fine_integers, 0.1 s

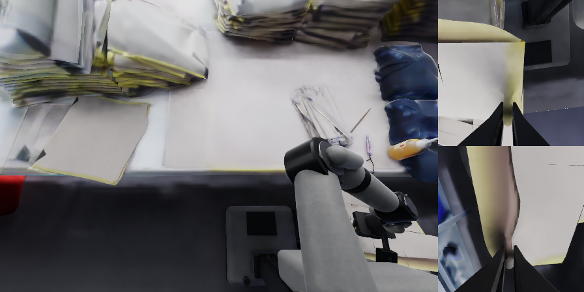R 7 -523 100, -23 5 -97, 96 -13 -24, 9. L 103 -177 88, -25 4 -97, 14 99 0, 8. Camera 162 297 754, 35 0 -94, 1 -100 0
737,-52264,10034,-22176,-19310,2156,860,10331,-17729,8768,-1972,-28773,-320,850

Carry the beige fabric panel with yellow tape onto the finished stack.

-3002,-53164,6078,-21930,-19241,2549,0,5926,-18632,4538,-1951,-28433,-307,0
